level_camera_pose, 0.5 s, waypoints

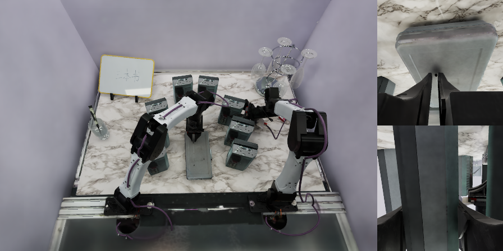R 227 844 563, -75 62 22, -30 -2 -95, 59. L 29 880 438, 1 100 -1, 100 -1 -4, 12. Camera 940, 1 87 50, 100 -1 0
R557711391425562522470498405059 L507720359501600499600499496012

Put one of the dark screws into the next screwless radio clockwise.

R557711391425562522470498405048 L508722359500600499600500497011
